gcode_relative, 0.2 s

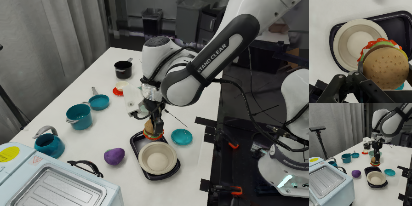R 474 22 179, 2 1 -100, 50 -87 0, 65. Camera 327 517 751, 21 -73 -65, -96 -28 0

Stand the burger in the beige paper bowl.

G91 G1 X-4.7 Y9.0 Z-23.2 A0.0 B0.2 C1.0 S24.1
